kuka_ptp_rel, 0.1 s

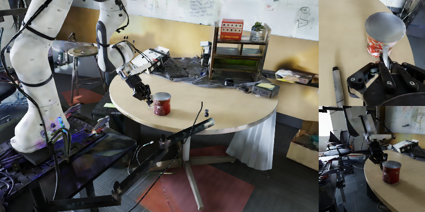R joints -34 34 29 -134 -91 122 -28, 464 -167 42, 6 -69 -72, -99 -11 3, 14. Camera -433 -858 656, 71 50 -49, 57 -82 0

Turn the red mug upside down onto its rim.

PTP_REL {A1 0.00, A2 0.08, A3 -0.01, A4 0.06, A5 0.09, A6 0.03, A7 -0.01}
GRIP(0.0)
